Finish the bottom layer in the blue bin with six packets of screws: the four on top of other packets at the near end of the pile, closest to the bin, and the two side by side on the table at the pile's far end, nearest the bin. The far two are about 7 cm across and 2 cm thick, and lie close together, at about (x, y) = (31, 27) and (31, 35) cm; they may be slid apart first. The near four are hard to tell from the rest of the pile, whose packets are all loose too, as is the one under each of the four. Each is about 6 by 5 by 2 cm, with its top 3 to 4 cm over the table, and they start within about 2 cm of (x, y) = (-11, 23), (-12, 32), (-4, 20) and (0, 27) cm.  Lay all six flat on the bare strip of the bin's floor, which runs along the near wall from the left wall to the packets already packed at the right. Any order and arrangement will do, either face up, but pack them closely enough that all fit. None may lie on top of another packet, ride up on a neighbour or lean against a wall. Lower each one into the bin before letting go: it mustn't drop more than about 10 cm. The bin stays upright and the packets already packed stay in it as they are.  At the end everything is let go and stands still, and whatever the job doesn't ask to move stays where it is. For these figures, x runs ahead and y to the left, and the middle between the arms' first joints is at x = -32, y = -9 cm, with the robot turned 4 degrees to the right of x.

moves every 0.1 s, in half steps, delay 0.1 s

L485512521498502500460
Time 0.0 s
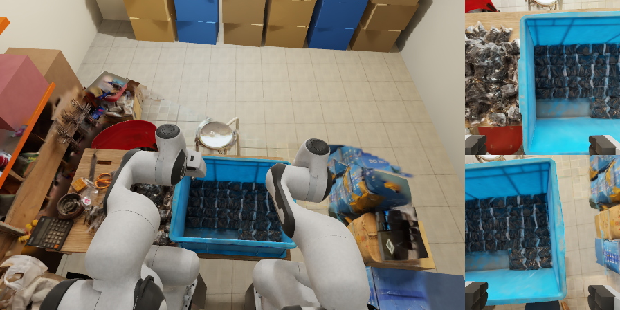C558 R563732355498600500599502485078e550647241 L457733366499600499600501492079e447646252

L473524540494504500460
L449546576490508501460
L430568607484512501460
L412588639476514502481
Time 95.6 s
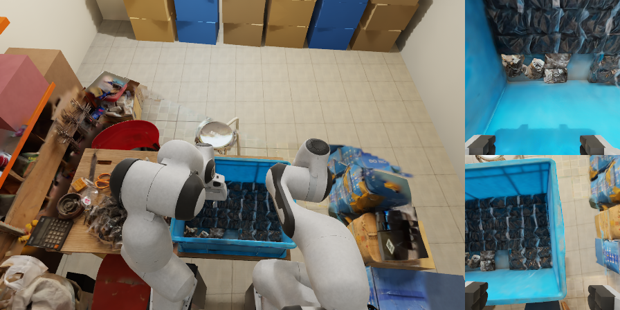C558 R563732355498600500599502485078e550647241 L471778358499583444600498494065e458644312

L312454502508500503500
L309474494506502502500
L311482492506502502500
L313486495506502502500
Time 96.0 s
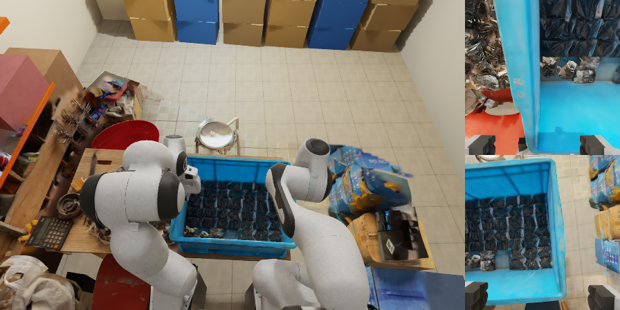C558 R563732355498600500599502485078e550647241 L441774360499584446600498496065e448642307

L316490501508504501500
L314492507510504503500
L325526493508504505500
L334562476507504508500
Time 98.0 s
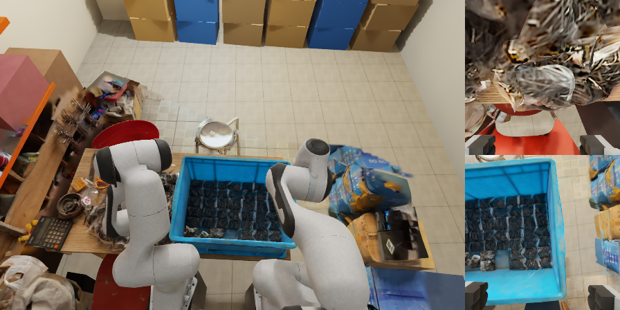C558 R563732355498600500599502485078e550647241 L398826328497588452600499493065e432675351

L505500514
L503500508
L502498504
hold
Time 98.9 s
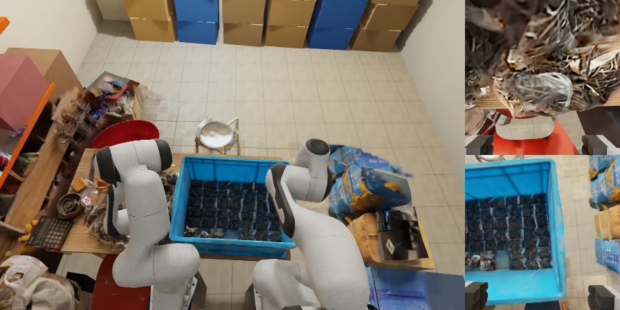C558 R563732355498600500599502485078e550647241 L399828330498589454600499493075e431677352

L499576488
L495574490
L494568494
L494556496
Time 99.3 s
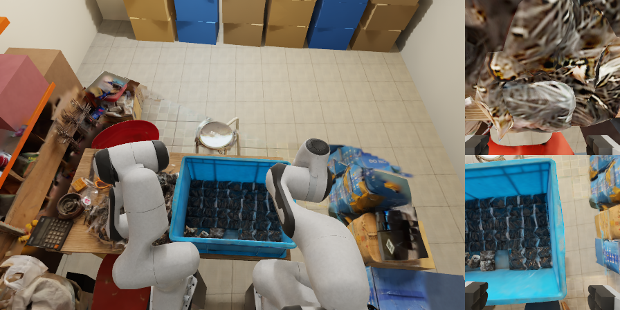C558 R563732355498600500599502485078e550647241 L399836329499589454600498494075e428683355

L496546500
L496532500
L496522500
L496514500
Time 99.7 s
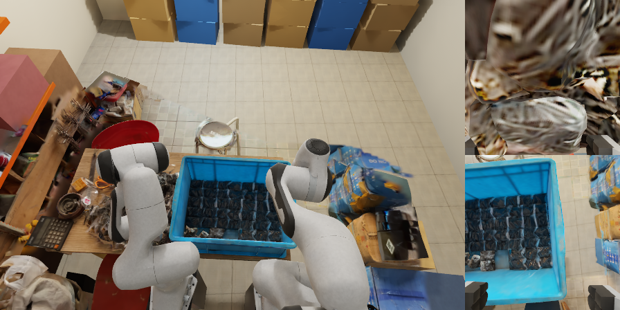C558 R563732355498600500599502485078e550647241 L399840329498588453600499494075e427688357

L498510500
L498508500
L498508500
L498508498
L498508498
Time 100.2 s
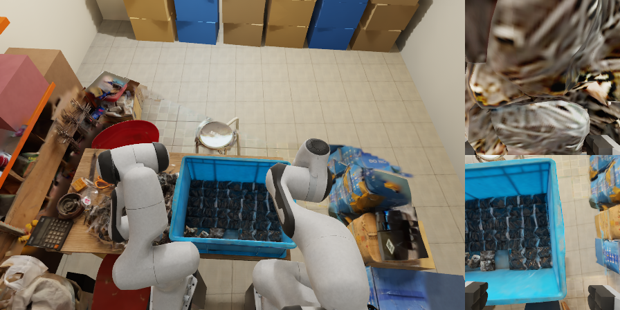C558 R563732355498600500599502485078e550647241 L399841329498588453600499495075e427689357

L498506498
L498506498
L498506498
L498504498500500500494
L498504498500500500494
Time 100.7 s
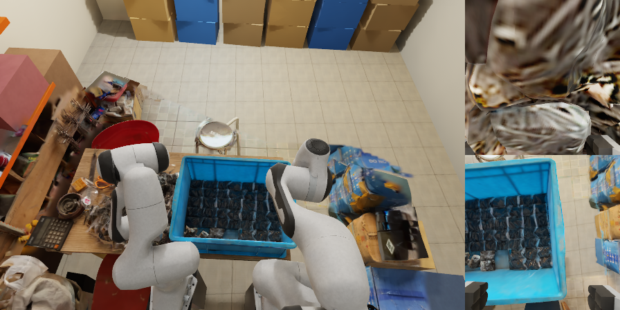C558 R563732355498600500599502485078e550647241 L399841329498588453600500495073e427689357

L500504498500500500489
L502504498498502500489
L502504498498502500489
L502504498498502498489
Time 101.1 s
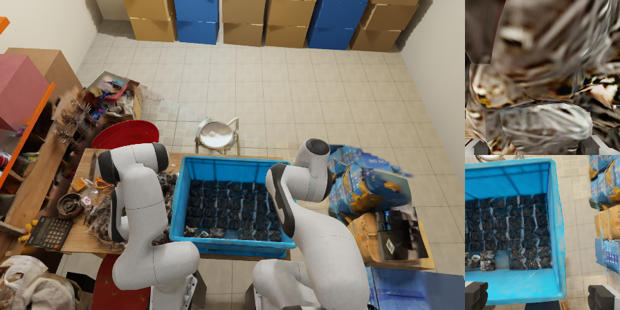C558 R563732355498600500599502485078e550647241 L398841329498589454600500495057e426689357

L502504498498502498489
L502504498498502498494
L502504498498502498494
L502504498498502498494
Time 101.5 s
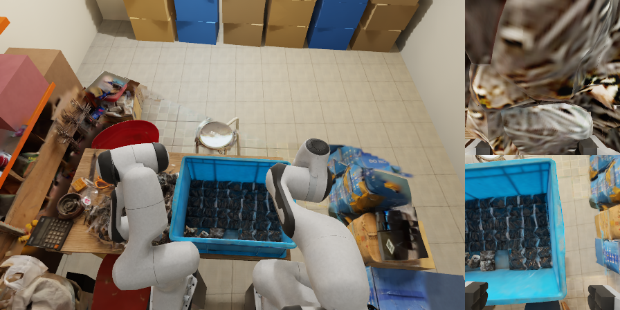C558 R563732355498600500599502485078e550647241 L398841329498589454600500495057e426689357

L502504498498502498504
L502504498
L502504498
L502504498
L502504498
L502504498
L502504498
L502472500
L502440504
L502394524
L501346542
L507304568
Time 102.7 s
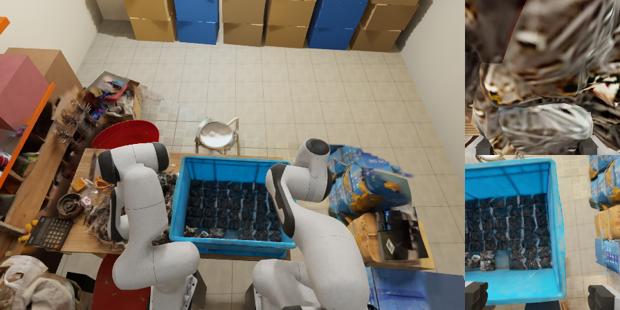C558 R563732355498600500599502485078e550647241 L396837331497588452600501496057e429683354

L516278585
L526268588
L530272584504500494500
L537282573504498494500
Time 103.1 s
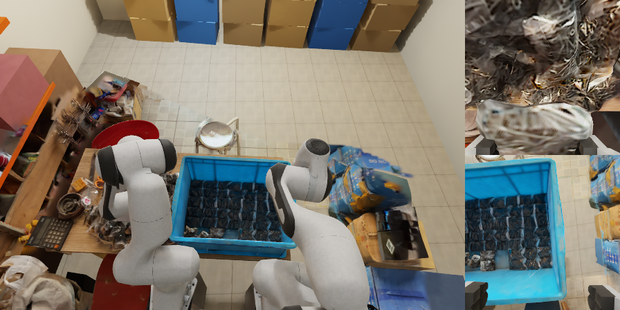C558 R563732355498600500599502485078e550647241 L394810347496588452600502494057e439663341

L539294567502498494500
L570314557
L600330551
L646372524
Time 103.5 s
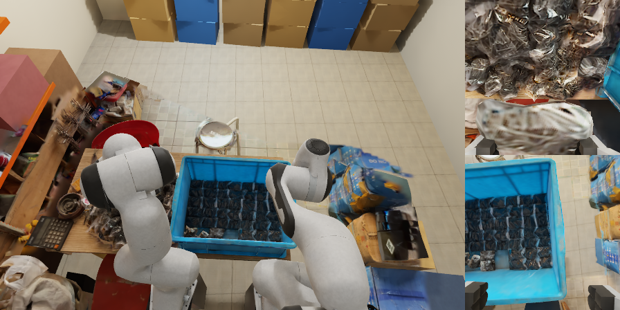C558 R563732355498600500599502485078e550647241 L400784360498588453600501497057e443648321

L678410499
L699446474
L705468455496502498500
L707480445
